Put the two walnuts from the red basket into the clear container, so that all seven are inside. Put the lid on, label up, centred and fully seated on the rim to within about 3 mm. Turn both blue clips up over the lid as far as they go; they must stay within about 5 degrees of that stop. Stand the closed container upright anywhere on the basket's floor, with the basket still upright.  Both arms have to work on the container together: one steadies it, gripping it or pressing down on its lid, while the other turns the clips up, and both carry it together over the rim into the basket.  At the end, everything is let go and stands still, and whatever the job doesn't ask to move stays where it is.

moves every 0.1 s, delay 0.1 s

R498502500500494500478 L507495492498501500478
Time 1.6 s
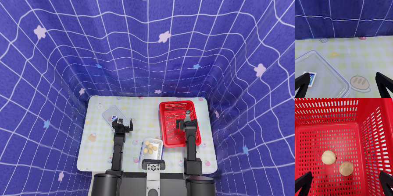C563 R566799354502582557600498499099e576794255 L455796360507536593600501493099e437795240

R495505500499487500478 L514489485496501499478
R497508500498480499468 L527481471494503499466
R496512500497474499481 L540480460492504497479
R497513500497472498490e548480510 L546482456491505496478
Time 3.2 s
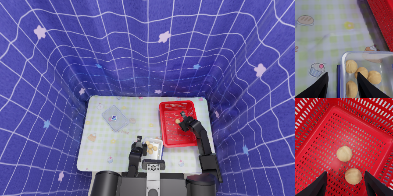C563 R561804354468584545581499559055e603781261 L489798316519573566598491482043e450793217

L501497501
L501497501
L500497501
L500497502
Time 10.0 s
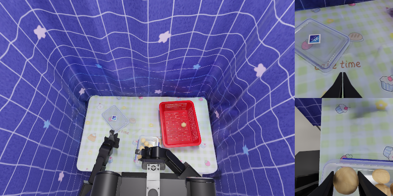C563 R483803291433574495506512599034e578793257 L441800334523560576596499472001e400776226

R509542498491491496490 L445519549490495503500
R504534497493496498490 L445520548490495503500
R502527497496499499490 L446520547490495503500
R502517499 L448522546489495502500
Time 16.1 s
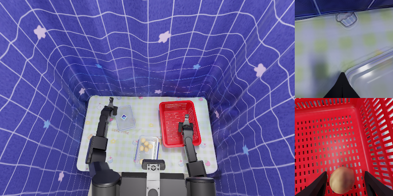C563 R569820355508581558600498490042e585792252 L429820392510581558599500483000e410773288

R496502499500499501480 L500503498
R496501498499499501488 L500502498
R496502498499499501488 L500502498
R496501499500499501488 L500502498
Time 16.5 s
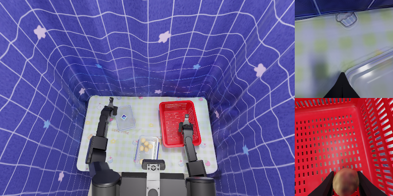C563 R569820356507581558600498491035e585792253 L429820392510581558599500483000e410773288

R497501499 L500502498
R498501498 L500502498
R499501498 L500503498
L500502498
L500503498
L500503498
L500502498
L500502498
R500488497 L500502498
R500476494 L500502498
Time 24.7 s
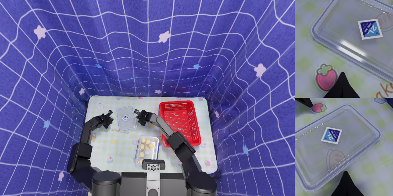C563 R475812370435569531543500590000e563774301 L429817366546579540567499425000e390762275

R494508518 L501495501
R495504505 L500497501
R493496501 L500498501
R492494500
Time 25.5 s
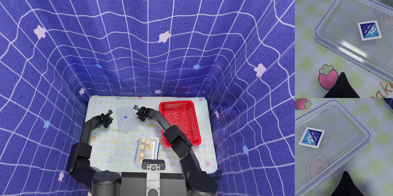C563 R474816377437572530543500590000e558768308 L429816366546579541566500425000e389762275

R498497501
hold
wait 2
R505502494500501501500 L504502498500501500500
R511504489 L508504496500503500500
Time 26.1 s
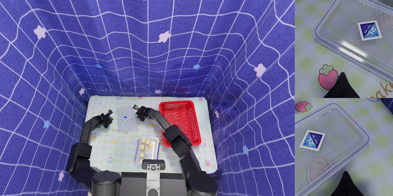C563 R474815377437571530543500590000e558768308 L429816366546579541566500425000e389762275

R510514489 L508514496
R510527495 L507524496
R506525499498502499500 L507525496
R505523498497502498500 L508526496496499499500
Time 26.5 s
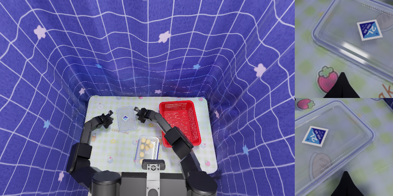C563 R476820375436570531543499590000e560770306 L429819366546578542565503424000e390762275

R497512497 L511518498
R494506496 L512512499
R493503497 L514508500
R493503496 L516507500
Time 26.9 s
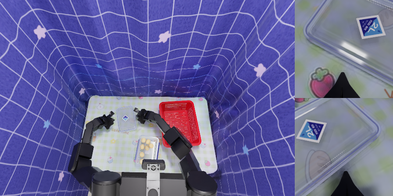C563 R474822374436571531544500590000e558770306 L431822366546579541565501424000e391764276

R491503494500499501500 L524505501500502498500
R488502493500498502500e497496504 L529505502501504497500
R485501490499497502500e495495504 L532503501501505497500
R483500487499495502500 L534500501501505496500
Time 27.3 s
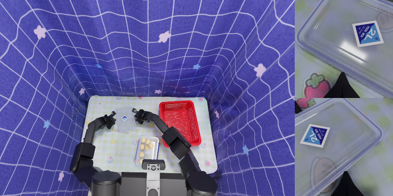C563 R471822374435570531543499590000e556769307 L433823366546579541566501424000e393765276

R484499488499497503500 L534501500501505496500
R484499488499497502500 L534501500501505495500
R485500488499497502500 L534501500501505495500
R485500488499497502500 L534501500501505496500
R485500488499497502500 L534501500501505496500
R485500488499497502500 L534501500501505495500
R485500488498497502500 L535501500501505495500
R485500487498497502500 L534501500501505496500
R485500487499497502500 L534501500501505495500e521520502
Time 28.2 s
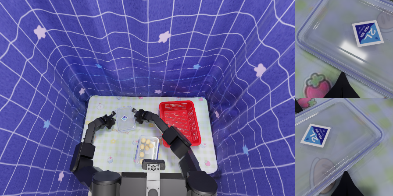C563 R470822374435569531542499591000e556768308 L433823366545579541566502425000e394766276

R485500487499498502500 L535501500501505495500e531530499
R485500488499498502500 L535500501501503493500e538535497
R485500486498497502500 L534501501501503493500e540534498
R485500486498497502500 L533501502501502492500e543532500
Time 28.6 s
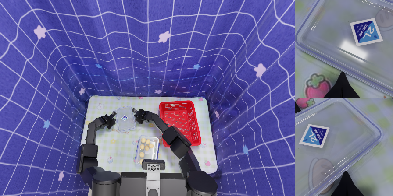C563 R471822374435569532543499590000e556768308 L433823366544581540563504423000e400772274

R485500486498497502500 L533501502501502492500e545530502
R484500486498497503500 L533501502501502492500e546527505
R484500486499497503500 L533502502501502492500e546524507
R485500486498497502500 L533502502501502492500e547521510
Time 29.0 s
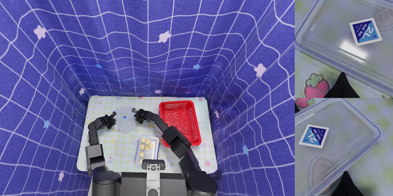C563 R471822374435569532543499590000e556768308 L433823365544580540564503423000e412781274

R485500486498497502500 L532500505501503492500e548517514
R484500486498497503500 L532499506501503493500e549514517
R484500486498497503500 L532499506501502492500e548510518
R485501486498497502500 L532499506501502492500
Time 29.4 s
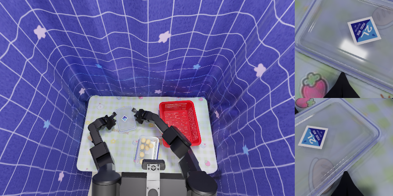C563 R471822374435569532543499590000e556768308 L434823365545580540563503422000e425786276

R485501486498497502500 L532499507501502493500
R485500486498497502500 L531499506501503494500
R485500486498497502500 L531499506501503494500
R484500486499497503500 L531499506501503494500
R484500486499497503500 L531499506501504494500
R485500486498497502500 L531499506501504494500
R484500486498497503500 L531499506501504494500
R481490484499497503500 L531491505501504494500
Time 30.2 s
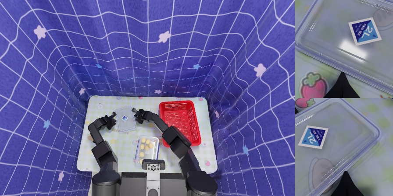C563 R471822374435569532543499590000e556768308 L434823365545580540564502423000e430787278

R477479481499496503500 L532483504502504493500
R479468481499496505500 L531472506503503493500
R481459483500497507500 L531463509504503494500e519501509
R486451480501498507500 L533457508505504495500e502501499
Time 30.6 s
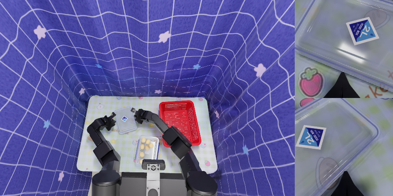C563 R471815373438572531543498590000e558770306 L434815363547579539565499424000e433788278

R489447474500498506500 L534457497503507497500
R496450464501500506500 L529471480500508502500
R518461470501505504500 L514479466500506505500e455497462
R531479463500506504500e535523468 L515486462501506504500e466498462
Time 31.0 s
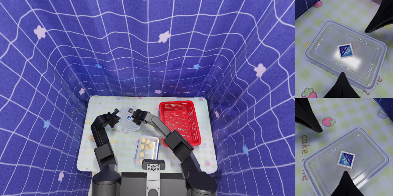C563 R469799363436570531543499590000e562774301 L446800361555574538560496420000e428788274

R533489460500507503500e535523463 L524491461502508503500
R533493455500506501500 L531496461501507499500
R529493453501506502500 L532498460501507499500e492502466
R530494454501506502500 L535498461502507498500e489499467
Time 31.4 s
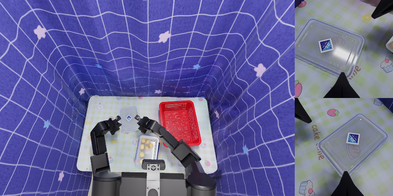C563 R481796345439570538553500585000e574783285 L454796344558573535554498416000e418788259

R533496456500506501500 L529500458501509501500
R533496457500507501500 L525499461501507500500
R533496457500508501500 L530498462502507499500
R532499455500507502500 L532501461501507498500e491495470
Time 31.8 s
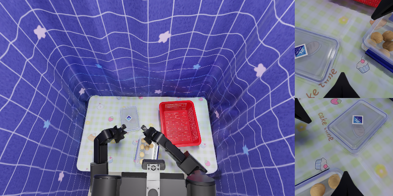C563 R492796328443570544562501579000e582789267 L462796329560574531546500411000e415788247

R532501455500507501500 L536502461501507497500e489494471
R533503457499507500500 L528507457500508501500
R531503456499507501500 L526505461501506499500
R528503463500506501500e521494446 L527504466501505498500e500497476
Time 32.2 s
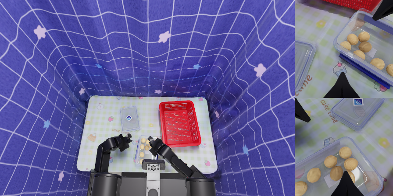C563 R503797311448569550569501572000e590790247 L472798315564572527539500408000e413787237

R524504466499505500500e518492452 L529503470500505497500e500497481
R520502478500505500500 L520503475500506499500
R515501483500503500500 L511503483
R511501492 L508502490
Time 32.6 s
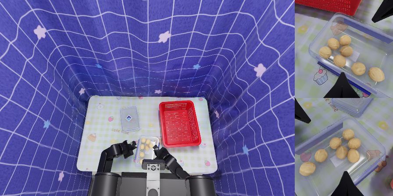C563 R509798301449569552573502569000e594788234 L479799307567570524535499406000e414786231

R506500496 L507500494e499499498
R505500500 L506500498e499500501
R506500500 L505501497
R506500500 L501501498
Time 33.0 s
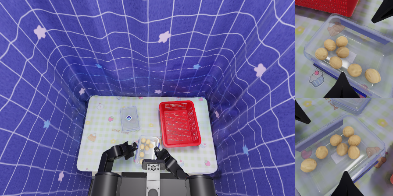C563 R509798299450569552573502568000e595787231 L480799305568569524534499406000e414786229

R505500500 L501501498
R503501499 L502501498
R502501499 L501501498
hold
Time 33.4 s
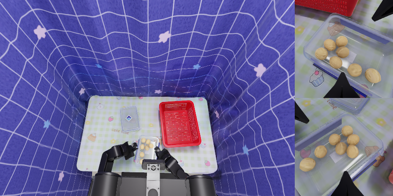C563 R510798299450569552573501568000e596787231 L481799305568569524534499406000e414786229

hold
hold
hold
R495499510499499500500 L493503510500499501500
R491498521499498499500 L486506520499498501500
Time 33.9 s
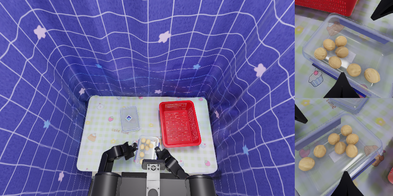C563 R511799299451570551573502568000e595787234 L481799304568569524534499406000e413786231

R483497544500496498500 L472511538499495503500
R477500556499496498500 L461515554498492503500
R476505563500496497500 L456516559498490503500
R476510559498495497500 L454517559498490503500
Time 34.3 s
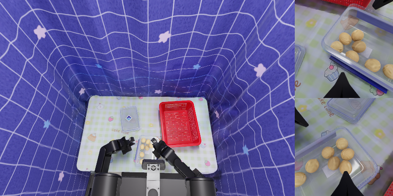C563 R505797314449571548569501572000e590789249 L473803317564572526538499408000e410785238

R478516558497495496500 L455517557497490503500
R479516558497496495500 L454517558497490504500
R479517558497496495500 L454516558498490504500
R476517556497495496500 L454515557498489502500
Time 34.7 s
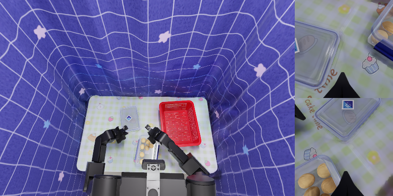C563 R497801336449575542563500577000e583787271 L459809337558576531547500412000e407783252

R477521556497495496500 L454514556497489502500
R477523553496495496500 L453515556496490503500
R478528551496496495500e468478545 L462511547498492502500
R479529551496496495500 L470508535498493500500
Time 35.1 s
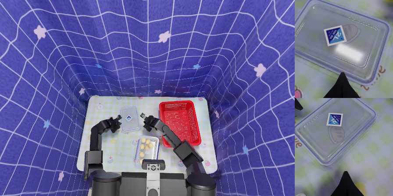C563 R488808361448577536557500582000e573779292 L443814361550578537558502418000e406780268

R484527540496497495500 L484507516497496500500
R491523531497498495500 L491504507498497500500
R495516514498499496500 L497498505
R498509505498500497500 L497498504
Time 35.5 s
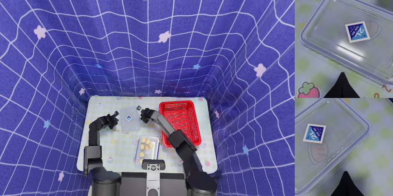C563 R484815373449579532554501584000e566773302 L440817363549579537560500420000e406778272

R497502500 L497498504
R496500500 L497498504
R496500500 L497498504
R496499500 L497498504
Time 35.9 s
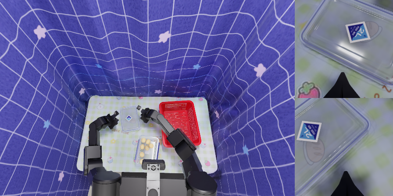C563 R485816373450580532554501584000e564772304 L440816364549579537560500420000e406778273

R496499500 L498499503
R497498501 L498500502
hold
hold
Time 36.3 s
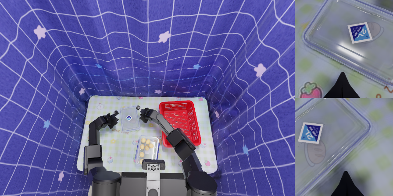C563 R484816373450581531554501584000e564772304 L439816364548579537560500420000e406777273

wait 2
R500511500500499499500 L497511501
R501521499501498499500 L494522503499499500500
R502524498 L497523500
R502520498 L502518498
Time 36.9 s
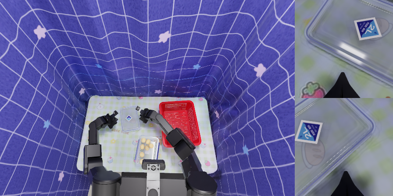C563 R483820373449580532552499585000e563771305 L437821366548579539562501421000e406777274

R497511497 L507509499
R495505496 L510504500
R492501497 L515501502
R491501497 L517500502
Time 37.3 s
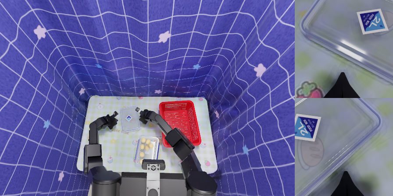C563 R482823373450581531552500585000e561771305 L437824366547580538562500422000e406777275

R489502495500499501500 L526499502501502497500
R488501494500498502500 L534499503502504496500
R486501493500497502500e496497503 L538499502502505495500
R482500491500496503500e494497504 L536500500502505496500
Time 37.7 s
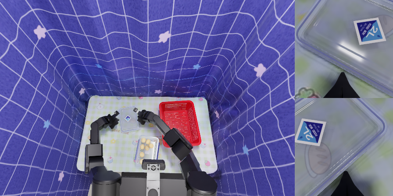C563 R478823372448580531551500586000e559771305 L439824367547580538563500422000e407778275

R484499490500496502500 L534499500502505496500
R486498489500498502500 L534500499501505496500
R486498489499498503500 L534499499501505496500
R486498489499497503500 L533499499501505495500
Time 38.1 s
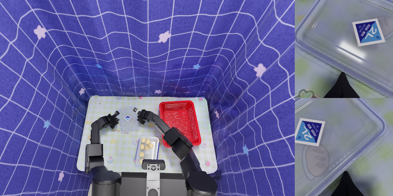C563 R478823373449580531551499586000e559770307 L439824367547580538563501422000e408778275

R485498489499497503500 L533500499501505495500
R486498489499497503500 L533500499501505496500
R485498489499497503500 L533500499501505496500
R486498489499497503500 L533500499501505495500
R482486487499497503500 L533492498501505495500
R478475485500497504500 L533484497502506495500
R479463486501497506500 L532473498503506495500
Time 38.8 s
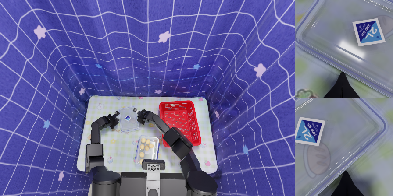C563 R478822372451582530551498586000e560770306 L440823366546581536562499422000e408778275

R480457485501497507500 L531464498504505495500
R482450482502498507500 L531456495505505495500
R485446477502498507500 L531450491505506495500
R491450467502498508500 L535455482506507496500
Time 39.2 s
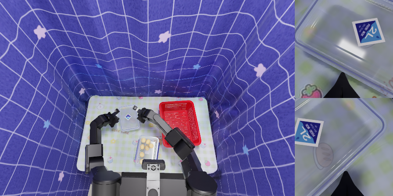C563 R480810371453582531553498585000e563771305 L442812365548581535562498421000e407778274

R497455460502500507500e516517480 L538460475506508495500
R503469450501501507500 L542473464505510495500
R505476446502501507500 L542482460505510496500
R508484443502502506500 L544488457504510495500e496505470
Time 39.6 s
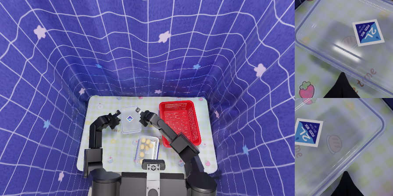C563 R486799359454582535559499581000e570777297 L448800356551579534557499418000e406779268

R509485445502503506500 L544490456504510494500e494503470
R511486446502503506500 L544491453504512496500
R514486448502504505500 L546493452503511495500
R517488449502504504500 L547494452502511494500
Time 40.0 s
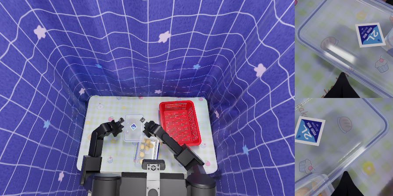C563 R494798340456581539566500575000e578785281 L455798342554577533551500414000e403779258

R518490450502504504500e522509460 L547495452502511493500e503504473
R519494450502505504500e523507459 L548496452502510493500e503504473
R517496448501503503500 L544498449502511496500
R515497447500503504500 L541498450502511495500
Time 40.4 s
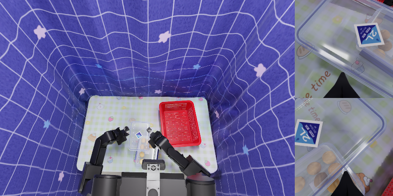C563 R503798324459580545574499568000e586788264 L465798328560575530544500410000e402780248

R517498449501504503500 L542499451501510494500
R515499455500504503500 L541499456501508494500
R513499461500503503500 L538498460501507494500
R508497472501502502500 L532495469501506494500
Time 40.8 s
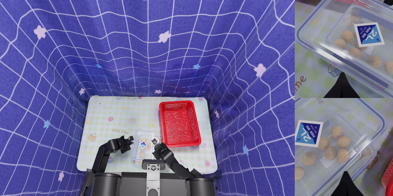C563 R511799306462579549579500561000e592789246 L474801313563574525537501407000e404782238

R506497477 L529495473500506494500
R500497486 L524494481500505494500
R498496492 L521493485501504495500
R497496495 L519493488501503495500
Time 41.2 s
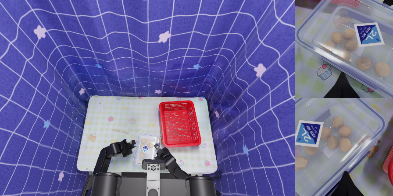C563 R513800301463579549580500560000e594788240 L476801309564573523534500406000e406782235

R496496495 L519493487500503495500
R497496495 L519493487500503495500
R496496495 L519493487500503495500
R497496495 L519493488500503495500
R497496495 L519493488500503495500
R500499491497498503500 L523496482497502495500
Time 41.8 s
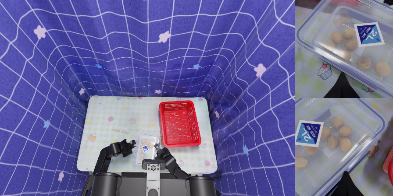C563 R513800301463579549580500560000e595788239 L476801309563574524534501406000e406782235

R504502488494497504500 L526498477494501496500
R504505490495498503500 L527500478495503495500
R503506496 L524500483499504493500
R498507498 L520502488500503494500
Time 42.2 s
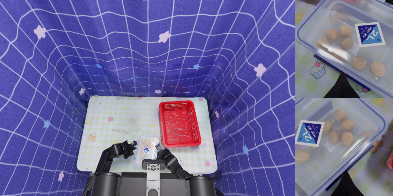C563 R515802299461580545579504561000e598787239 L477803306562576521536497407000e407783234

R496508497 L518506488498502495500
R497506500 L519505492498502494500
R498505502 L520503495498502494500
R498505503 L520503497499502494500
